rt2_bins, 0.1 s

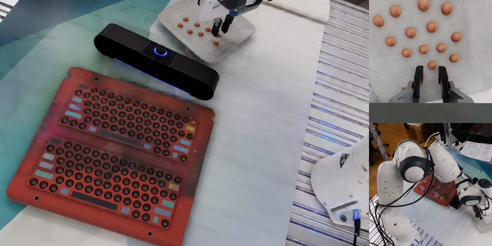R 392 -300 33, -1 1 -100, -63 -77 0, 24. Camera 385 415 733, 1 -50 -87, -93 -31 18

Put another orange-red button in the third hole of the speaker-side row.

0 128 128 128 128 128 128 185
